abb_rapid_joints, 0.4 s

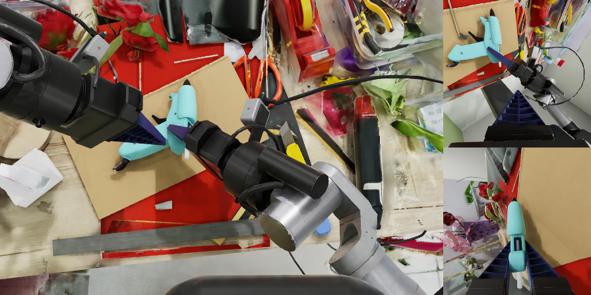R joints -11 -16 37 -102 -29 39 -18, 354 76 56, 53 63 -58, -37 -44 -82, 26. L joints -62 71 -63 -100 127 60 54, 315 88 209, -16 -69 -71, 23 -73 65, 0. Camera 170 4 1009, 16 0 -99, -1 -100 0
T_ROB_R: MoveAbsJ [-10.8,-15.9,36.9,-102.3,-28.9,39.2,-17.9], vmax, fine, tool0;
T_ROB_R: g_MoveTo 26.4;
T_ROB_L: MoveAbsJ [-62.0,71.4,-63.0,-99.5,127.4,60.2,54.5], vmax, fine, tool0;
T_ROB_L: g_MoveTo 0.0;

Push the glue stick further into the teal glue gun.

T_ROB_R: g_MoveTo 46.8;
